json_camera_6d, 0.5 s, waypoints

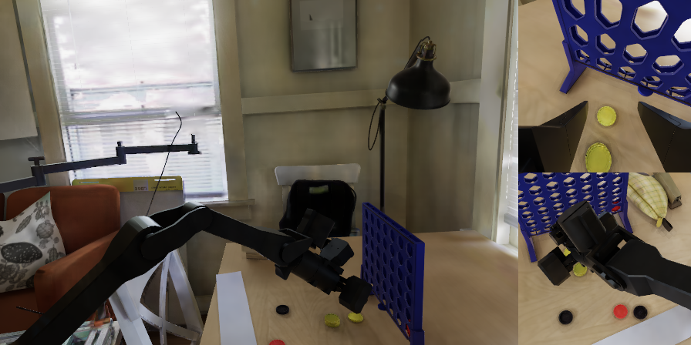R 207 269 763, 74 53 41, 44 8 -89, 59. Camera 486, -6 -98 -19
{"arm": {"position": [0.207, 0.269, 0.763], "rotation": [0.508, -0.844, 0.172, 0.441, 0.083, -0.894], "gripper": 0.059}}

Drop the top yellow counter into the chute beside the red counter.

{"arm": {"position": [0.209, 0.283, 0.768], "rotation": [0.564, -0.807, 0.176, 0.435, 0.108, -0.894], "gripper": 0.060}}
